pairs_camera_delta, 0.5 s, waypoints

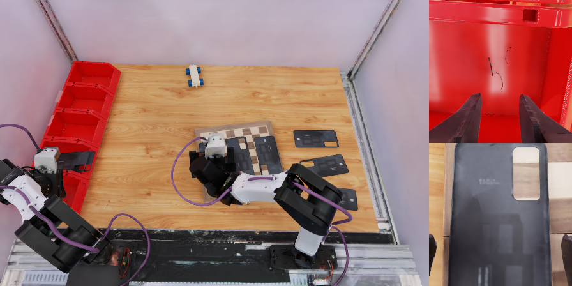R -10 63 1040, -10 -51 85, 99 -9 6, 91. L -492 157 964, 0 -1 100, 100 2 0, 27. Camera 992, 1 -49 -87

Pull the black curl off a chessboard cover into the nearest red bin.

R: position x=+2 y=+5 z=+8 rotation rx=-0.7 ry=+0.0 rz=+0.0 grip=+1 | L: position x=+19 y=-30 z=-36 rotation rx=+0.0 ry=+1.1 rz=+2.1 grip=-3
